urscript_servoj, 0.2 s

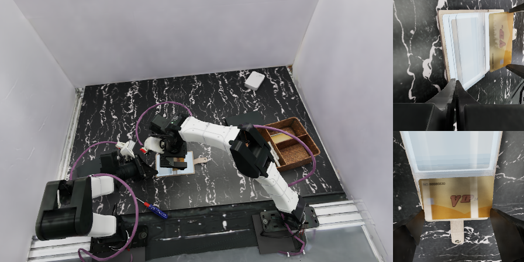R joints 54 130 111 -59 -8 -34, 272 71 46, 0 22 -98, 100 -1 0, 85. L joints 0 82 16 17 43 -24, 241 180 17, 49 -68 -54, -9 -66 75, 0. Camera -143 26 891, 54 -4 -84, -10 -99 -2
servoj([0.9451, 2.2773, 1.9348, -1.0378, -0.1313, -0.5974]) # right
rq_move(17) # right
servoj([-0.0002, 1.4272, 0.2816, 0.3020, 0.7481, -0.4240]) # left
rq_move(255) # left

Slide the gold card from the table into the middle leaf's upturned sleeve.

servoj([0.9509, 2.2845, 1.9347, -1.0288, -0.1289, -0.5874]) # right
rq_move(28) # right
servoj([0.0029, 1.4343, 0.2839, 0.2524, 0.7233, -0.4069]) # left
